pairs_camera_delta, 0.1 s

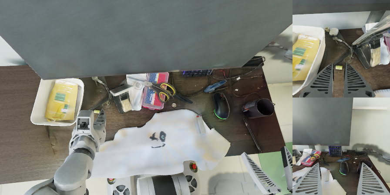R 353 166 558, -16 -78 60, 99 -10 13, 119. L -195 58 729, -8 -42 90, 99 4 10, 33. Camera 772, 11 -29 -95

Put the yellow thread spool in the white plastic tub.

R: grip=-1 | L: position x=-3 y=+0 z=+9 grip=+1
